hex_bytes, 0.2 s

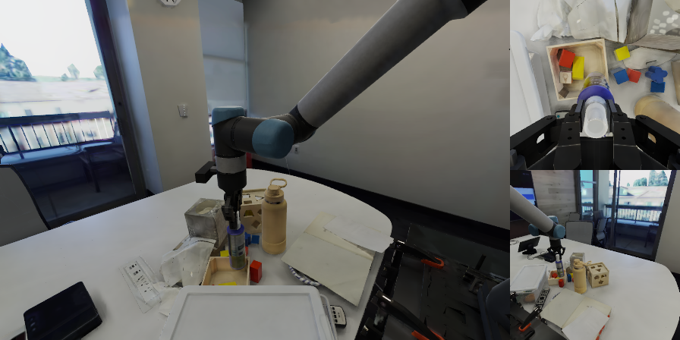R -64 336 484, 0 100 1, 16 -1 99, 26. Camera 563, -1 36 93, 100 2 0

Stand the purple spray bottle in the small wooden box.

802801891800800800FFF
